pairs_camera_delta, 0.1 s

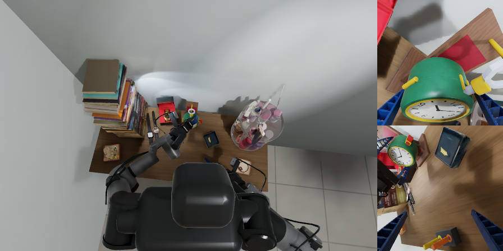R 124 212 1114, -47 -39 79, 56 55 62, 100. L 9 -29 1214, 35 -49 80, 70 -43 -57, 101. Camera 1239, 1 -32 -95

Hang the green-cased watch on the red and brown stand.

R: position x=+0 y=+0 z=+0 rotation rx=-0.1 ry=+0.0 rz=-0.1 grip=+1 | L: position x=-13 y=+19 z=-27 rotation rx=-0.2 ry=-0.2 rz=-0.1 grip=+1
